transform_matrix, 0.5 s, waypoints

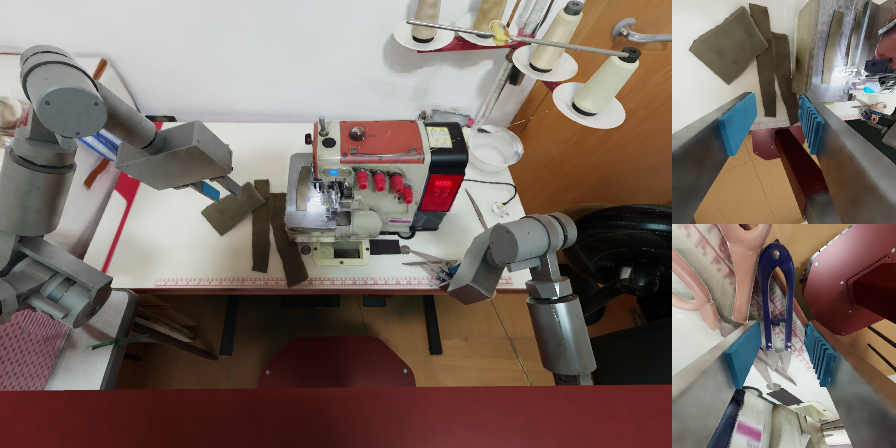R 306 -258 21, 12 16 -98, -83 56 -1, 39. L 415 209 210, 14 -30 -94, 1 -95 30, 38. Base. Head 0 60. Camera 61 -1 709, 49 0 -87, -1 -100 0
right matrix: -0.550 -0.826 0.121 0.306 -0.810 0.563 0.164 -0.258 -0.204 -0.008 -0.979 0.021; gripper: 0.039
left matrix: 0.989 0.011 0.145 0.415 0.054 -0.953 -0.297 0.209 0.135 0.302 -0.944 0.210; gripper: 0.038
base: 0.000 0.000 0.000
head: 0.000 1.046

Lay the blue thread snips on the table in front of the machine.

right matrix: -0.550 -0.826 0.121 0.307 -0.810 0.563 0.164 -0.260 -0.204 -0.008 -0.979 0.016
left matrix: 0.989 0.010 0.147 0.415 0.054 -0.953 -0.297 0.210 0.137 0.302 -0.944 0.210; gripper: 0.037
head: 0.000 1.044
